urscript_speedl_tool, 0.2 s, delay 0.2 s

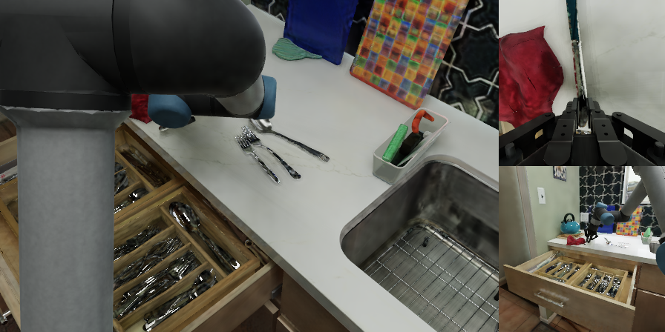R -178 670 837, -20 92 32, 57 38 -73, 10. Camera 716, 0 70 71, 100 0 0

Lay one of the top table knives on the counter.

speedl(in_tool([0.002, 0.000, 0.002, 0.00, 0.00, 0.00]), a=5)
rq_move(255)
